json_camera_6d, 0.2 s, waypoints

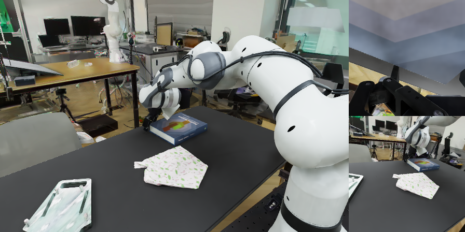R -133 55 1243, -28 74 61, -42 48 -77, 86. Camera 580, 0 -91 -41
{"arm": {"position": [-0.133, 0.055, 1.243], "rotation": [0.863, 0.473, -0.177, -0.420, 0.479, -0.771], "gripper": 0.086}}

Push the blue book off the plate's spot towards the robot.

{"arm": {"position": [-0.114, 0.055, 1.254], "rotation": [0.854, 0.489, -0.177, -0.440, 0.497, -0.748], "gripper": 0.086}}
